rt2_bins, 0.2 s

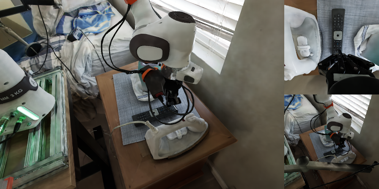R 480 -160 48, -11 3 -99, 10 100 2, 0. Camera 295 -491 542, 16 65 -74, 91 -38 -14

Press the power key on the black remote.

0 132 125 130 130 134 128 255
